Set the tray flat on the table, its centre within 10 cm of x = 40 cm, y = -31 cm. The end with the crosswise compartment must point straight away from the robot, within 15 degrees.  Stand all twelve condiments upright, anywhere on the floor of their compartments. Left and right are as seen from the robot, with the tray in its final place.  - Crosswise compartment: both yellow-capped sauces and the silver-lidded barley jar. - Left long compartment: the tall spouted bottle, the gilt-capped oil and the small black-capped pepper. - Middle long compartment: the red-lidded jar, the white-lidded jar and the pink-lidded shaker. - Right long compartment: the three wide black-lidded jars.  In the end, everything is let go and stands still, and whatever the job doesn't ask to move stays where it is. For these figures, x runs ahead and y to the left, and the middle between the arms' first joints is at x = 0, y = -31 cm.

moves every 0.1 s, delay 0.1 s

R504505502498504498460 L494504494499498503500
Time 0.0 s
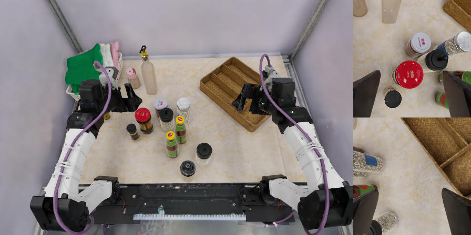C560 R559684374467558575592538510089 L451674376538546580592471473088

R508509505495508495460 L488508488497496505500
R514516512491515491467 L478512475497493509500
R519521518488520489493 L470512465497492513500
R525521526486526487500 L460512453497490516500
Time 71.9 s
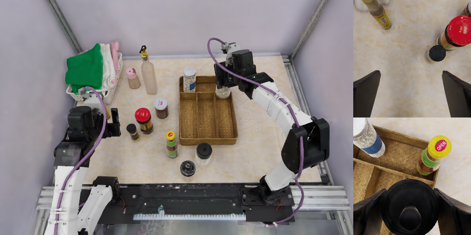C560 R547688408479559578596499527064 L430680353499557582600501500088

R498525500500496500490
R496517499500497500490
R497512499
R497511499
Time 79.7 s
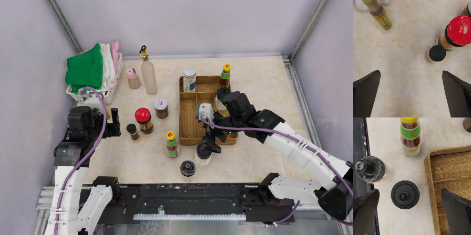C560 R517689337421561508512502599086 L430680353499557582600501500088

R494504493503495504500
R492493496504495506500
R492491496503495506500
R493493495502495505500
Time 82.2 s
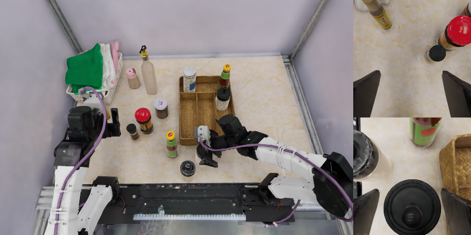C560 R515714335418557506506499600086 L430680353499557582600501500088

R501502502
R501503501
R501503501
R501502500
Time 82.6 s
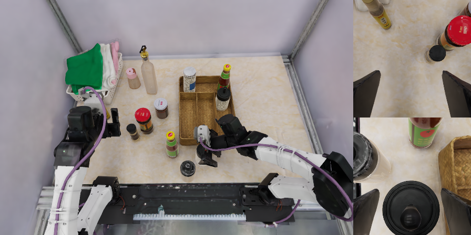C560 R515715335418557506506499600086 L430680353499557582600501500088

hold
hold
hold
R501500500499500499460
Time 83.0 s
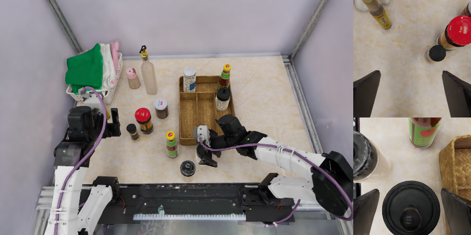C560 R515715335418557505506500600086 L430680353499557582600501500088

R501500500499500499460
R500500500499500499460
R500500499499500499460
R500500500499500499460
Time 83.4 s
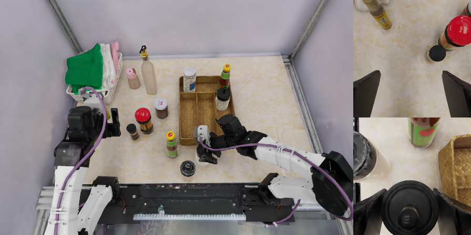C560 R515715335418557506507500600063 L430680353499557582600501500088

R500500500499500499460
R501492499
R502484498
R500476500500500500490
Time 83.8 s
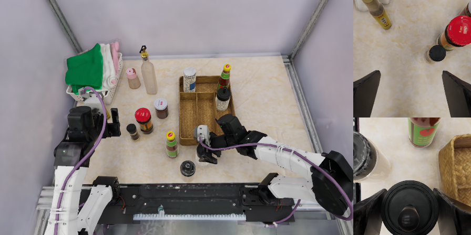C560 R516715335419559504506501600063 L430680353499557582600501500088

R496467504503500502490
R494468507505500505490
R492470509507500506490
R493476508507501506490
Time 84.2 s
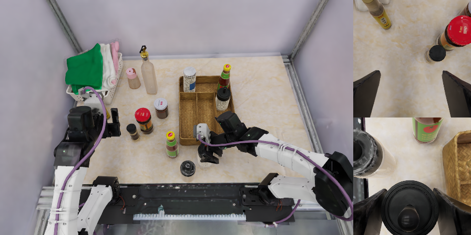C560 R517712334421561503507504600063 L430680353499557582600501500088

R493479507507500506490
R492479508507500506490
R492478510507501506490
R492480509507500506490
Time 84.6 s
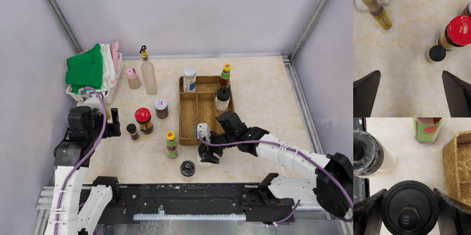C560 R517711334421561503507504600063 L430680353499557582600501500088

R494484508506501505490
R496492506504500503490
R497497504
R499491502500500500490
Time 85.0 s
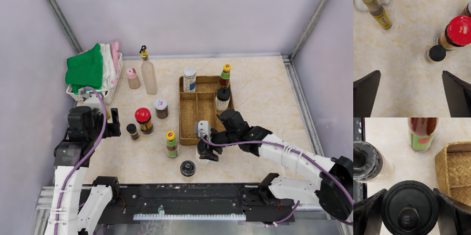C560 R515707335418557506507500600063 L430680353499557582600501500088

R501483500499500499490
R503469502499502498490
R507461502498504497490
R516465512497512495490
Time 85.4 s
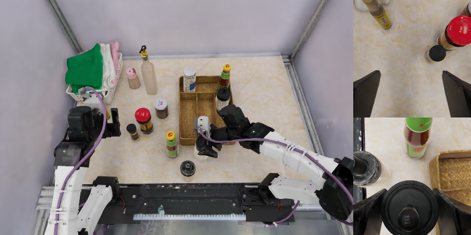C560 R514697338417555508508497600063 L430680353499557582600501500088

R523471523496519494490
R532483537494528494490
R537491547494534493490
R538496555495536495490
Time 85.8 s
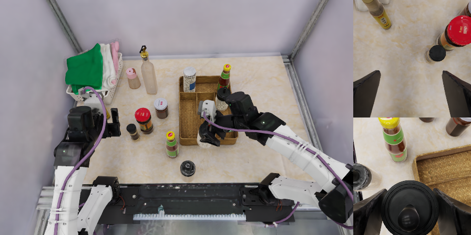C560 R520685349421555527530496595063 L430680353499557582600501500088

R537498561496536497490
R539505564496535498490
R541509565497535499490
R539512563499536500490
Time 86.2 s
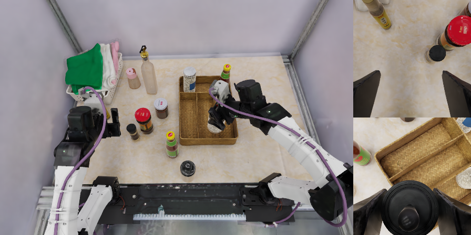C560 R532685366437559550561498579063 L430680353499557582600501500088

R538512562501537501490
R532514555503536502490
R530516550504536502490
R524518537502529501490
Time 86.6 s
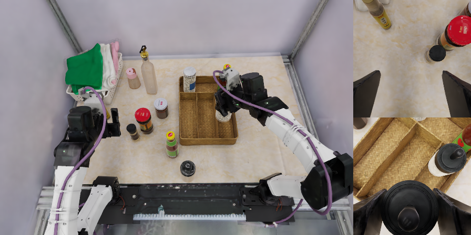C560 R541688382456559568583499555063 L430680353499557582600501500088

R520522526500524501490
R516519515499516500490
R512515508499511500490
R509511505499507499490
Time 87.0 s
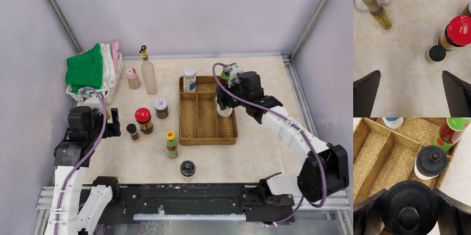C560 R544691387466558574591500541063 L430680353499557582600501500088

R507510504499505499490
R507511503499504498490
R507511503499503498490
R506511502499503498490
